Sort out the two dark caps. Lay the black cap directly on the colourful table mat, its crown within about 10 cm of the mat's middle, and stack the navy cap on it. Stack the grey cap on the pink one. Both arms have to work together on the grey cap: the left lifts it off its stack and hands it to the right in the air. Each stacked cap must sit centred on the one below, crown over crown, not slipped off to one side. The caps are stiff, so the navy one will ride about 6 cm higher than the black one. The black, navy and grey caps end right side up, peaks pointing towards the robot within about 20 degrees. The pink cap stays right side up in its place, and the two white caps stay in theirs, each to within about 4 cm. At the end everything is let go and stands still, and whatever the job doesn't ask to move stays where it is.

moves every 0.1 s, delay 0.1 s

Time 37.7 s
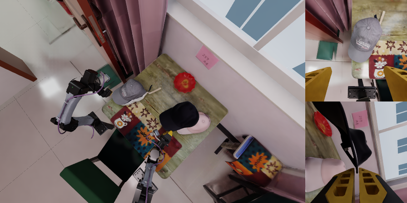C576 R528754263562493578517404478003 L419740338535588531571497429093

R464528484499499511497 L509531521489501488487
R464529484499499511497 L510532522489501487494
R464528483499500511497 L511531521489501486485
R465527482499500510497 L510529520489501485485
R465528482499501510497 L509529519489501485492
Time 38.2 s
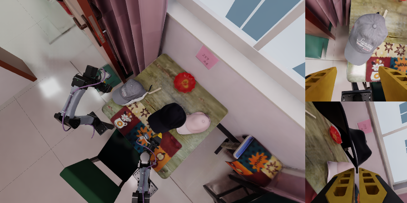C576 R510759260556497583528407478003 L419753346542589518573479435070

R480525484498503508497 L509520513493502488500
R480524485497503507497 L507519509492502487484
R477523484498503507497 L504520508491502486484
R469525482498501508497 L501525509488501485492
R465528483497500508497 L498530506486500485500
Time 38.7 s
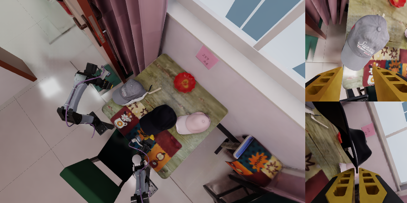C576 R495762257552500585536409478003 L418762351553585509571462441051

R469529482497502507497 L498530502485500484500
R477528483497503506497 L498523500487501484500
R480536485496504505497 L495524498486500483500
R482541485496504504497 L492526495483500481500
R488545487496504503497 L489530491480499479500
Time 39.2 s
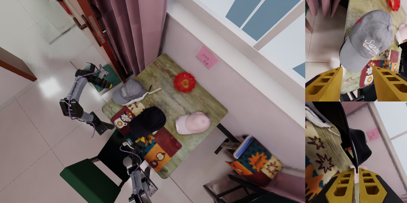C576 R479768253547504588544412481003 L414774353564577497567443452051

R498544488498504503497 L488531490479499478500
R507539490499505502509 L488529484478499478500
R508534491499504502500 L489526482477498477500
R505532490494502499514 L491524481477498478500
R503533489489501497511 L493523481477497478500
